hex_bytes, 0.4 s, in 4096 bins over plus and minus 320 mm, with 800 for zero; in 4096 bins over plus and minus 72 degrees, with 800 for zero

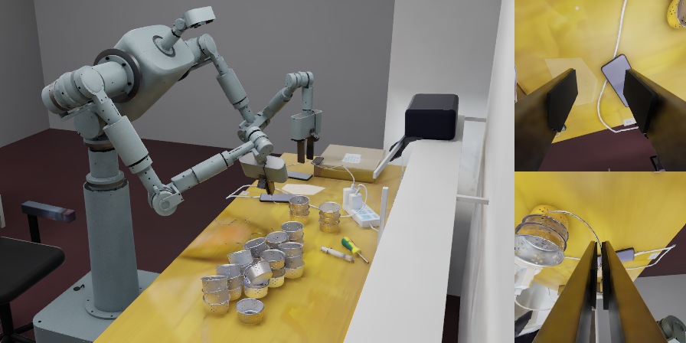R 48 764 1900, 19 82 53, -91 -5 41, 4. L 186 715 2112, 0 100 -1, -64 -1 -77, 50. Camera 887, 0 34 94, 100 0 0

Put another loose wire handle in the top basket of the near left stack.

65B61D7BE8195E8B3FFFF8008008008008008006E1
